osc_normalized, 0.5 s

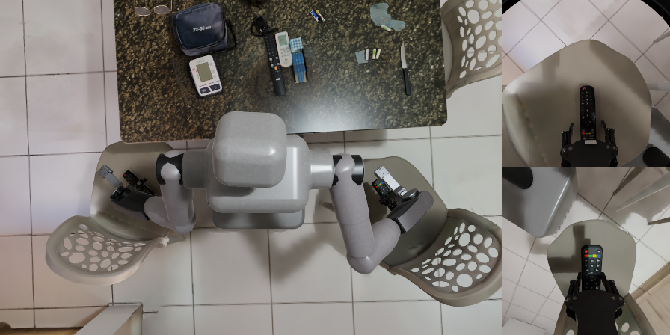R -99 -534 -153, 0 1 -100, 58 -82 -1, 48. L -82 534 -275, 9 10 -99, 76 -65 0, 69. Camera -3 -1 1400, 1 2 -100, 1 -100 -2

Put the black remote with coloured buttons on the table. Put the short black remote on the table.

[0.000, 0.000, 0.000, 0.000, 0.000, 0.000, 0.92, 0.008, 0.012, -0.125, -0.007, 0.011, 0.001, 0.16]
